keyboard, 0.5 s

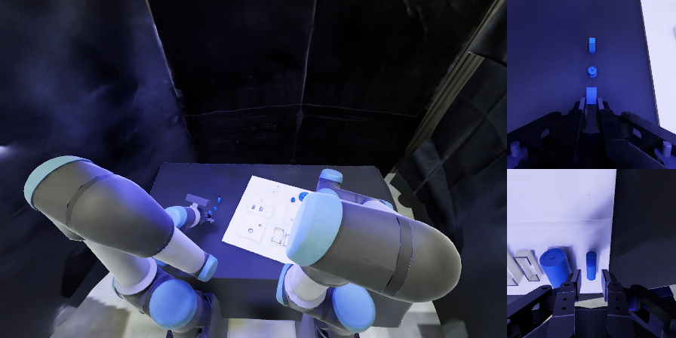R 212 876 373, -18 87 -45, 93 0 -38, 25. L -228 883 491, 17 85 49, 94 0 -34, 11. Camera 932, -2 76 65, 100 2 0

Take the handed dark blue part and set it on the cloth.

R> f24 x1 L> d1 f14 z14
